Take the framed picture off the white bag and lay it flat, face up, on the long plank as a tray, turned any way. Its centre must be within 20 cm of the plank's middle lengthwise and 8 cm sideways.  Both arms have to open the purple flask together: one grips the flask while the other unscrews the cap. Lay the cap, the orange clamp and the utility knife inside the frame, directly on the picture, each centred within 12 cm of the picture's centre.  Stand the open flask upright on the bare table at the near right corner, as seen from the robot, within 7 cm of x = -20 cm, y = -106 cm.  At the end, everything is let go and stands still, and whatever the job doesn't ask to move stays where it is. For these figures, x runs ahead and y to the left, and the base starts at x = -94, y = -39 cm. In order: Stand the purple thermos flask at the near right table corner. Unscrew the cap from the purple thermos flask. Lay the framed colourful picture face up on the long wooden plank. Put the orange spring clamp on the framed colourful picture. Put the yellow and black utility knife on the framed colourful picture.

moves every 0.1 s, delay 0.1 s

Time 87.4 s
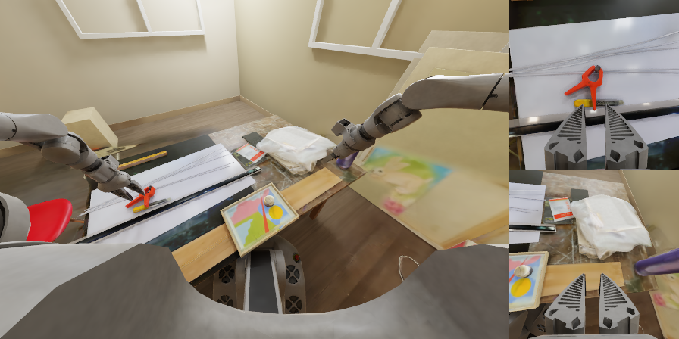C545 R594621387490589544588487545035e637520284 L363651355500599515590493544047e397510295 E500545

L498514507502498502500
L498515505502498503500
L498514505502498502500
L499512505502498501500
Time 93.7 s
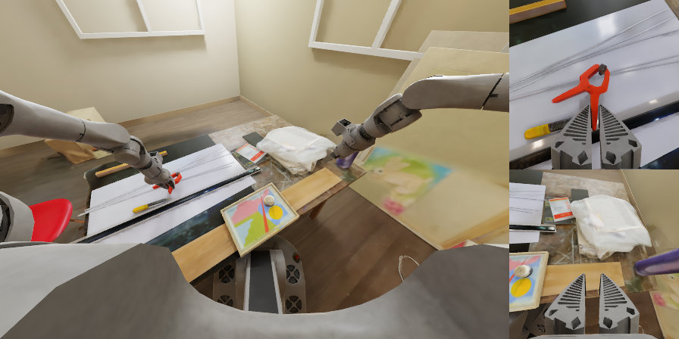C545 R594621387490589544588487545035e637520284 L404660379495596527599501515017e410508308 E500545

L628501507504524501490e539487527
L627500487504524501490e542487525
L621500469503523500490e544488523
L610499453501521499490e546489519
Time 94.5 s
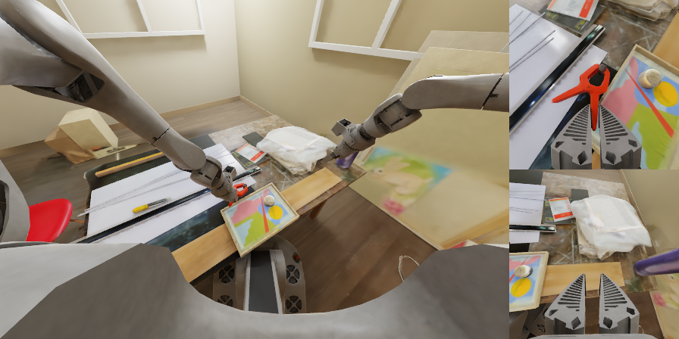C545 R594621387490589544588487545035e637520284 L485660350511595530591503459017e441500323 E500545

L528496446498509501490e529496504
L516496460498506501490e522497502
L509498476499503500490e513498501
L503499491e506499500
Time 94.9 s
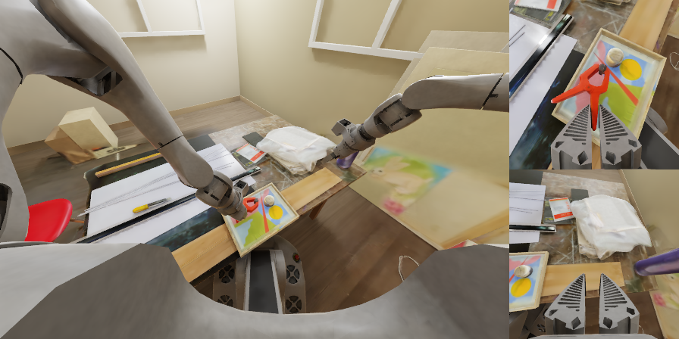C545 R594621387490589544588487545035e637520284 L493659332513596526587502450017e450499325 E500545

hold
hold
hold
hold
hold
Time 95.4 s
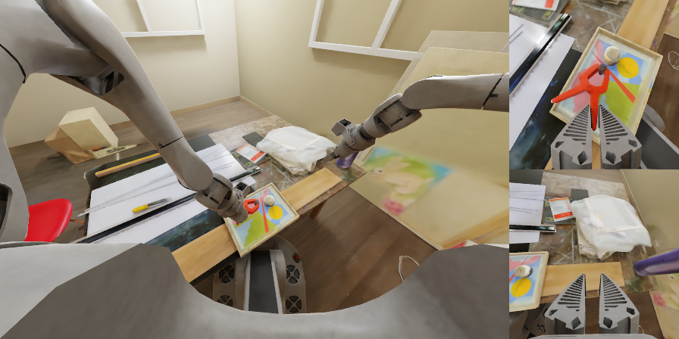C545 R594621387490589544588487545035e637520284 L493659332513596526587502450017e451499325 E500545

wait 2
L500504500
L500507500
L500509500499500499490
L501509499e489511501
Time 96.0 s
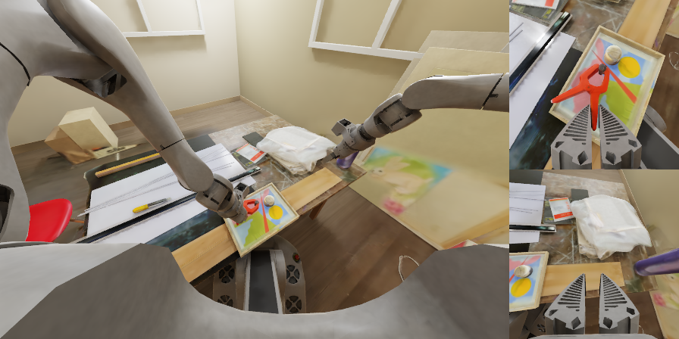C545 R594621387490589544588487545035e637520284 L492661332513596526587502451017e451501325 E500545

L502508499500500499490e487512501
L501507498499499499490
L501505499
L502504500
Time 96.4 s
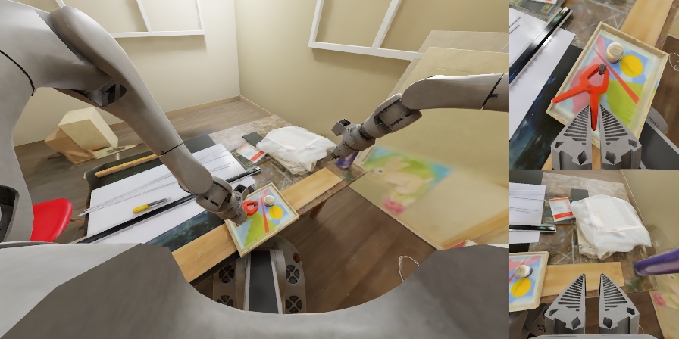C545 R594621387490589544588487545035e637520284 L492663332513596526588501452017e448504326 E500545

L503505499
L503505499500501498490e489509500
L503505499e487510500
L500506499
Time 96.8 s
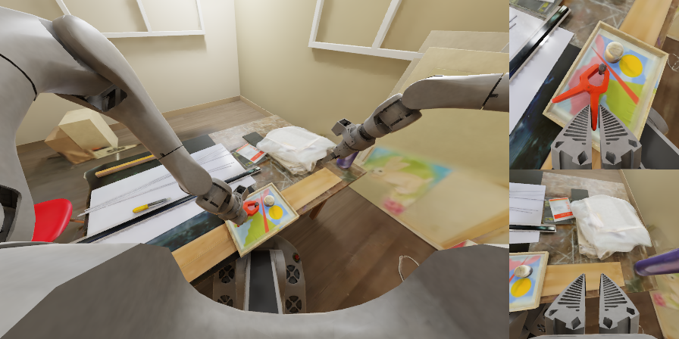C545 R594621387490589544588487545035e637520284 L493665332515595526587499452017e446507326 E500545

L501505499
L502505500500500499490
L502505501e491508499
L502505501e489508499
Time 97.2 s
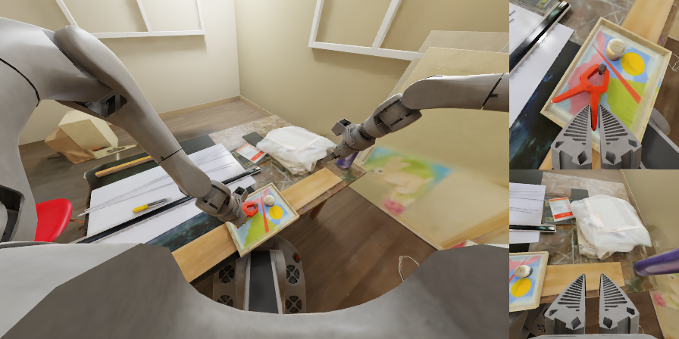C545 R594621387490589544588487545035e637520284 L493667332516595526588498452017e444509326 E500545

L500505499
L500504499
hold
hold
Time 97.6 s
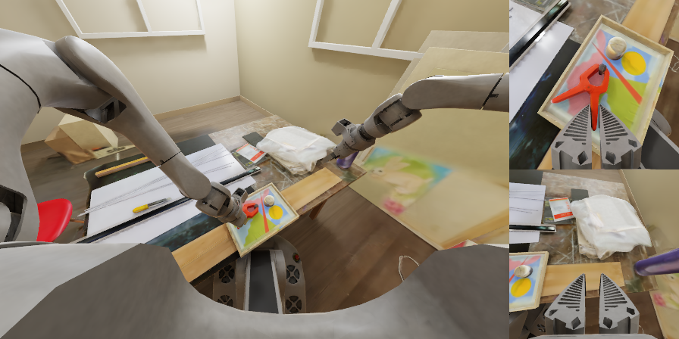C545 R594621387490589544588487545035e637520284 L493668331516595525588498452017e443511326 E500545

L502500501
L502499501
hold
hold
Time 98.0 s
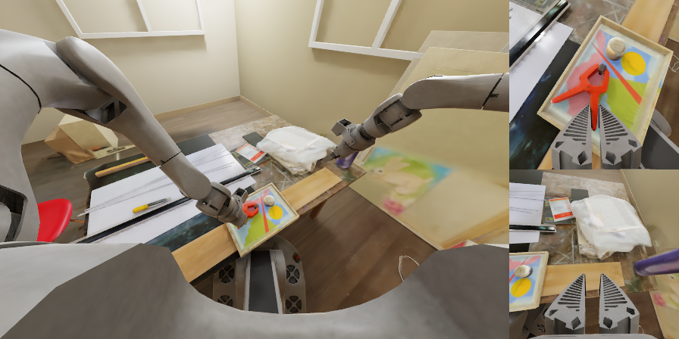C545 R594621387490589544588487545035e637520284 L493668331516595526588498452017e443511326 E500545

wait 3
L500500500499500500526
L500500500499500500526
L500500501500499500522
hold
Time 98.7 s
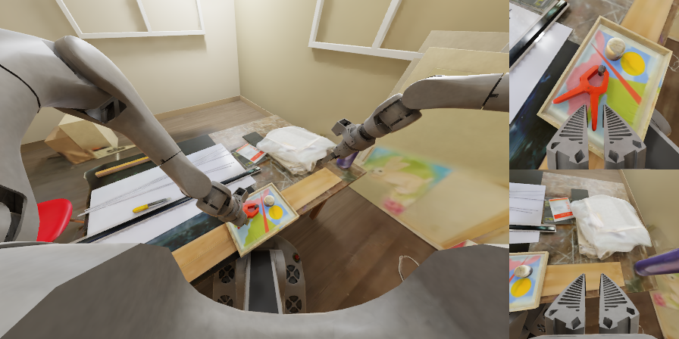C545 R594621387490589544588487545035e637520284 L493668332516595525587498451040e443511326 E500545

hold
hold
hold
hold
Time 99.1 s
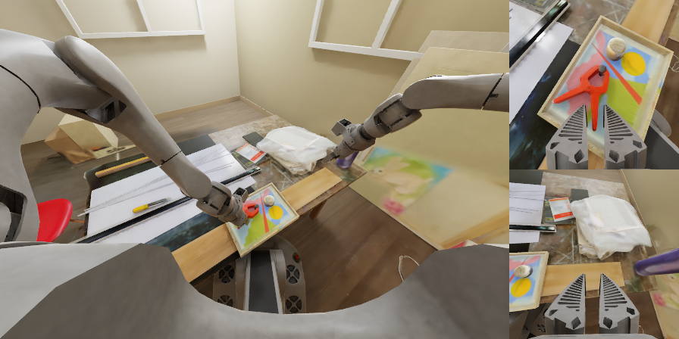C545 R594621387490589544588487545035e637520284 L493668332516595525588498452041e442509325 E500545

hold
L499486499
L497472498
L485460502499503501500
L473456504498505503500
L464458509498507504500e472449475
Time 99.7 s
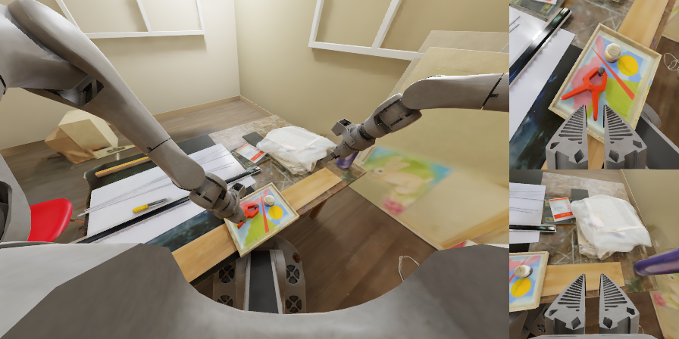C545 R594621387490589544588487545035e637520284 L488655330515596522586498449041e437497321 E500545

L458463512497508505500e471455472
L455466512497508505500
L455466515498509505500
L455466515498509506500
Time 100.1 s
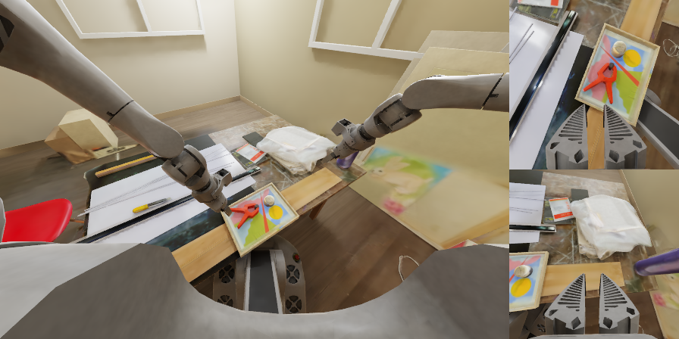C545 R594621387490589544588487545035e637520284 L473644332511598516581500441041e429482312 E500545

L454466515498509506500e479474470
L453467513498509506500e474481469
L454468511497508505500
L453468511497508505500
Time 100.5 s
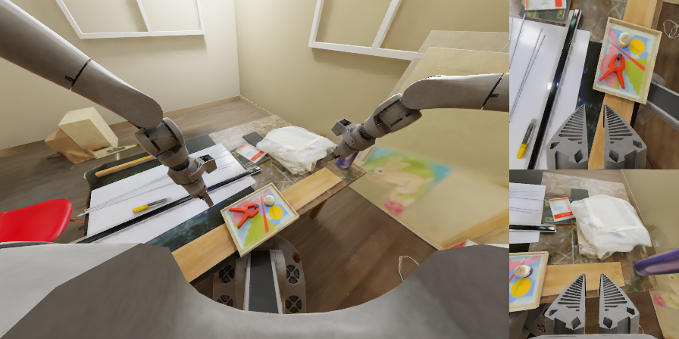C545 R594621387490589544588487545035e637520284 L453630336505599509571503429041e422471300 E500545

L452467512497508506500e485487475
L459471510498507506500e482494478
L466477507498505504500
L481487504499502502500
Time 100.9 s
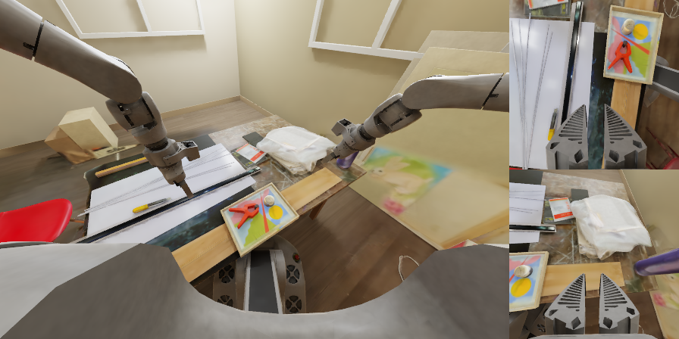C545 R594621387490589544588487545035e637520284 L437619339499600504562504422041e418466293 E500545

L491495503e495501496
L496499500e495503498
L496500501
L496500501
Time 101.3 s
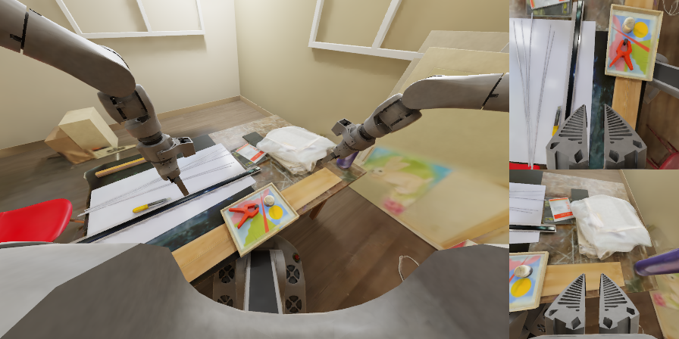C545 R594621387490589544588487545035e637520284 L436617339499600504563504422041e417466291 E500545

L496500501
L497500501
L498500501
hold
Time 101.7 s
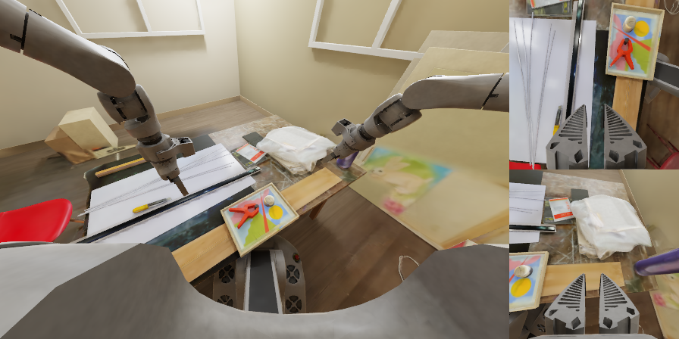C545 R594621387490589544588487545035e637520284 L435617340498600504563504422041e417466291 E500545

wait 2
L500501505e499502501
L498504517502501498500e498506505
L495510531504502496500e495513509
L491515545505502495500e492521513
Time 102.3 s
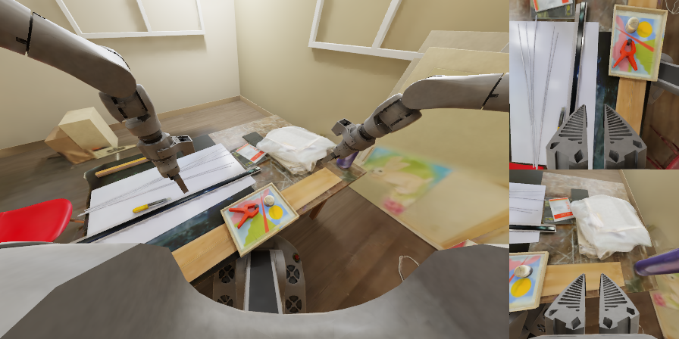C545 R594621387490589544588487545035e637520284 L434618345499600507561506421041e416468292 E500545

L483520551505502495500e489528516
L471525550505503496500e488533516
L458530542504504498500e487537515
L445534531502505500500e486539513
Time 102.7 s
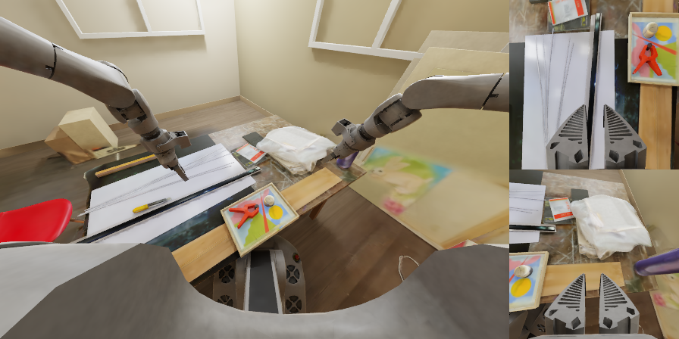C545 R594621387490589544588487545035e637520284 L420627369504599516556511418041e411481298 E500545

L432538515499505503500e486541511
L422540497496505506500e487541508
L416540479492505507500e487540505
L416536464490504508500e488537502
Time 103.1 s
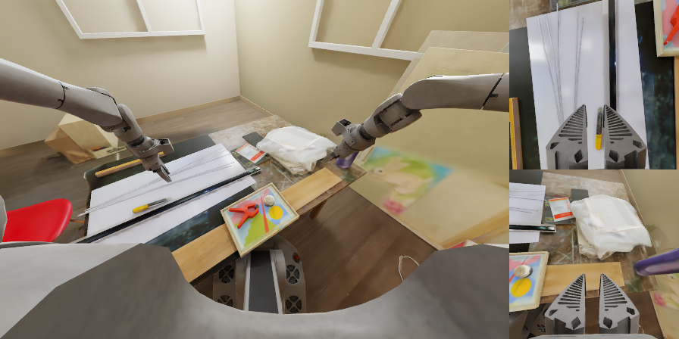C545 R594621387490589544588487545035e637520284 L389640372497599513548513413041e406495302 E500545

L419531454489503509500e490532499
L432523453489503508500e492526498
L449516459491502505500e494520498
L471509473494501503500e496512498
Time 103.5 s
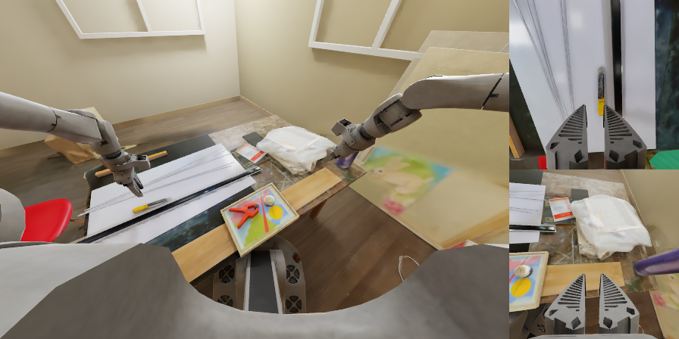C545 R594621387490589544588487545035e637520284 L360649355485599499543506410041e403506302 E500545

L489504488497500501500e498506499
L500502496
L501501497
L501501498
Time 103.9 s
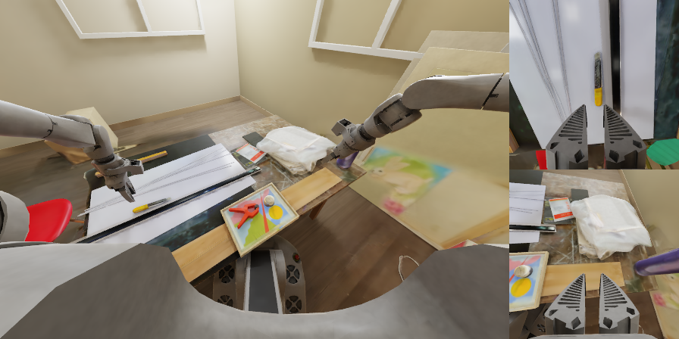C545 R594621387490589544588487545035e637520284 L357650353484599497543504410041e402508301 E500545

L501500498
L502500499
hold
hold
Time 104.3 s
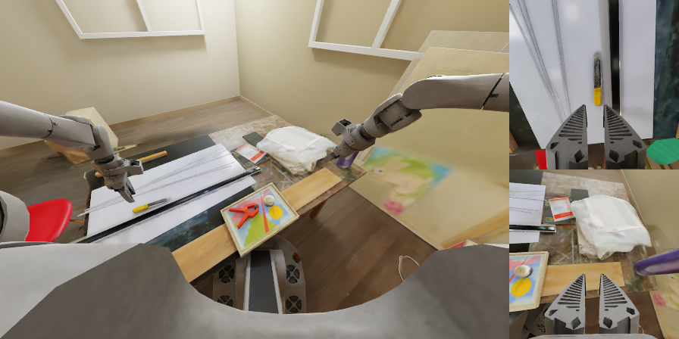C545 R594621387490589544588487545035e637520284 L357650352484599497543504410041e402509301 E500545

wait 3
L501506500
L501512499
L501516499
L501516499500498500500
L500516499
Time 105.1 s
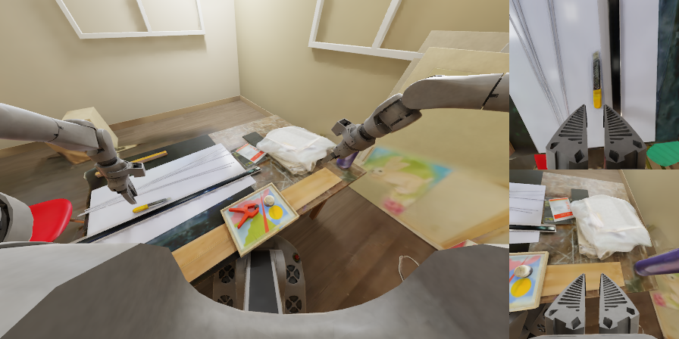C545 R594621387490589544588487545035e637520284 L358655352484599496543504410041e403512303 E500545

L499516498e501514502
L500516498e501514502
L497516494499498500500
L499514497
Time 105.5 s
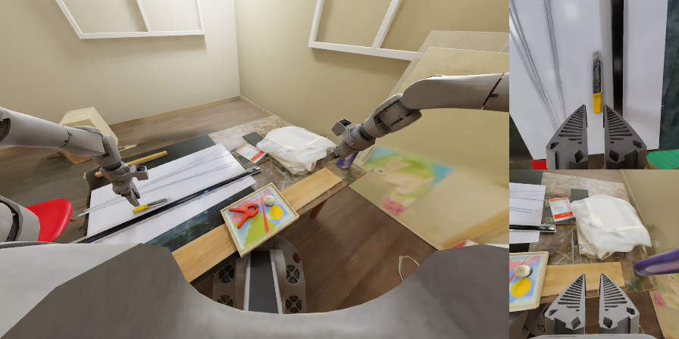C545 R594621387490589544588487545035e637520284 L357661352484599496545503411041e404516304 E500545

L501513499
L500511500
L500510500
L500508500
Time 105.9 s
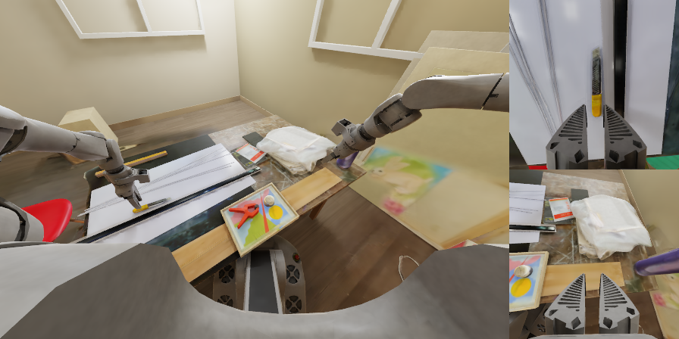C545 R594621387490589544588487545035e637520284 L358665351485599496545503411041e406520306 E500545

L501507500
L500507501
L500507501
L500506501
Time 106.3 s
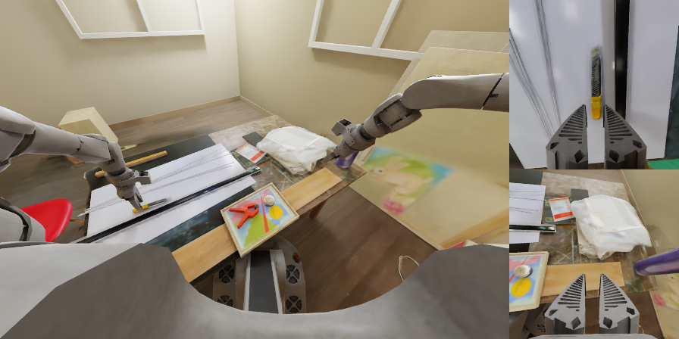C545 R594621387490589544588487545035e637520284 L357667351485599495545503411041e407523307 E500545

L501506501
L500506501
L500505501
L499504502
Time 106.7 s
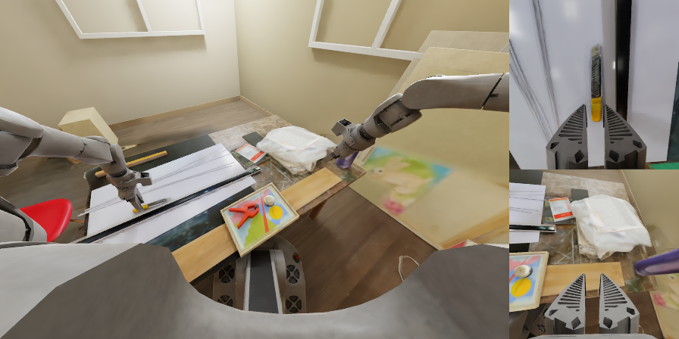C545 R594621387490589544588487545035e637520284 L357669351485599495545503411041e408525308 E500545

L499503504
L499504504
L500504503
L500504502
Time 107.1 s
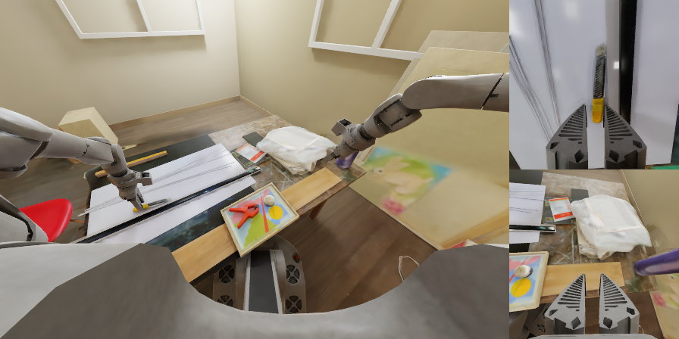C545 R594621387490589544588487545035e637520284 L357670353484599496545503411041e409527309 E500545

L499503503
L499503503
L500503502
L501502500
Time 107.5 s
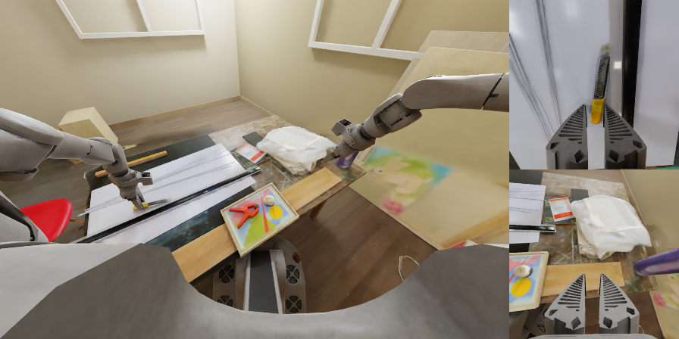C545 R594621387490589544588487545035e637520284 L356671354484599496545503411041e410529309 E500545

hold
hold
hold
L501501500500499500460
L500501500500499500460
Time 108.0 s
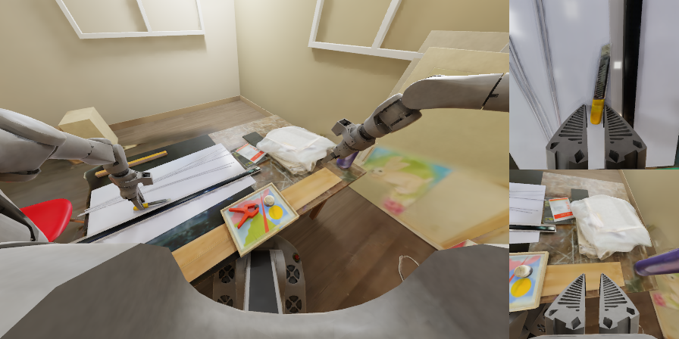C545 R594621387490589544588487545035e637520284 L357671354485599496545503411025e411530310 E500545

L499500500500499500476
L500500500500500500477
L500500500500500500477
hold
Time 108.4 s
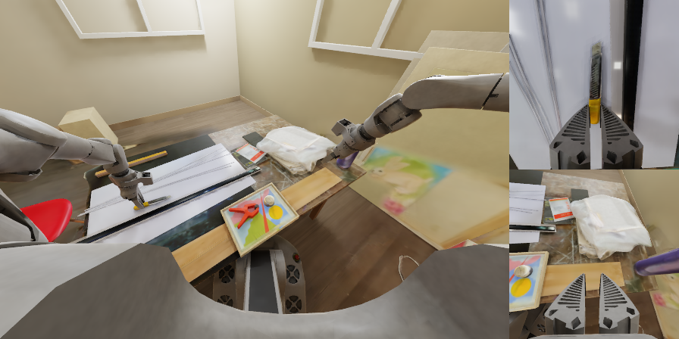C545 R594621387490589544588487545035e637520284 L356671354485599496546503411025e410527309 E500545

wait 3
L502485499
L505469499
L515456500
L528451499
L537451501
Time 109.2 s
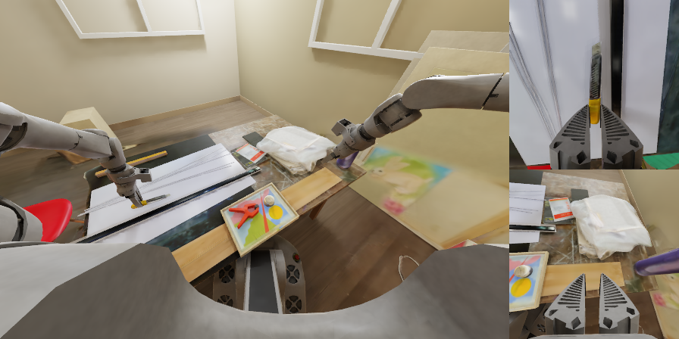C545 R594621387490589544588487545035e637520284 L364658350485599493546501411025e404514304 E500545

L539453502503499500490
L539454500
L539455499
L539455498502499500490e490478475
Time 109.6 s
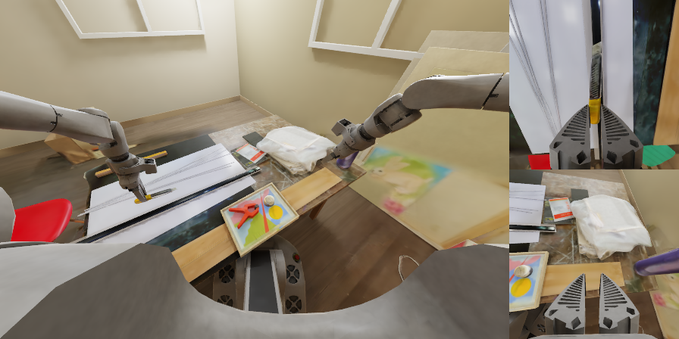C545 R594621387490589544588487545035e637520284 L380642348485599495546502411025e399498294 E500545

L539456496e491482477
L540458494
L539457495501499501490
L540457494
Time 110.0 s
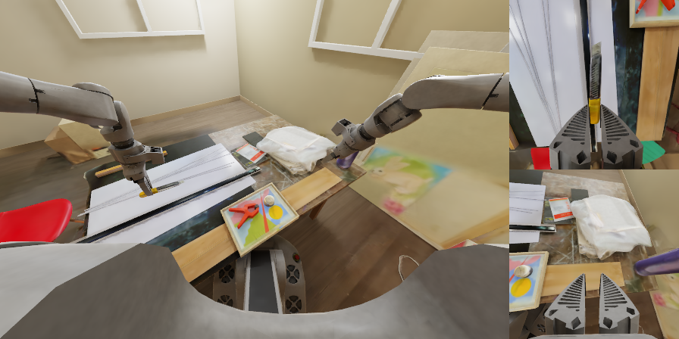C545 R594621387490589544588487545035e637520284 L397625345485599495548503412025e398489287 E500545

L540458494
L534464493
L528470494
L515483497
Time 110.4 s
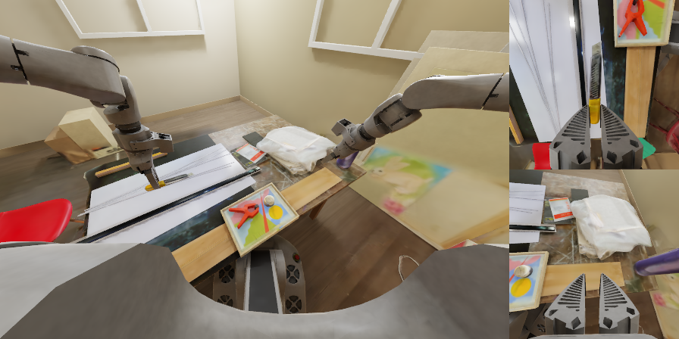C545 R594621387490589544588487545035e637520284 L412610342485599495548503412024e400483285 E500545

L503494499
hold
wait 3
L500500499e501500501
L502502500e504498504
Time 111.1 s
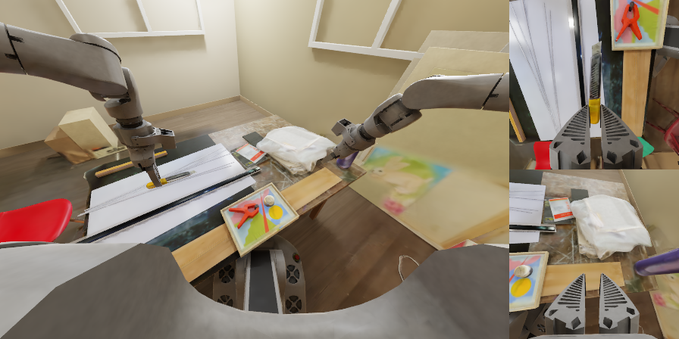C545 R594621387490589544588487545035e637520284 L413609342485599495548503412024e401481286 E500545

L505504502499501500490e508496509
L509505504498502500490e512494514
L514507504498503500490e516493518
L519510505499504501490e521491521
